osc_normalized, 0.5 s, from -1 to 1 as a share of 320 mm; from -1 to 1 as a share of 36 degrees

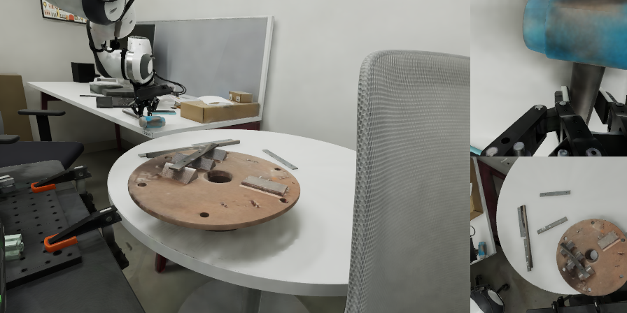R 514 661 25, 14 26 -96, -98 -12 -17, 27. Camera 150 -499 298, 57 75 -34, 81 -58 9

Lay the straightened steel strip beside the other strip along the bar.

[0.000, 0.000, 0.002, 0.000, 0.008, 0.005, -0.10]
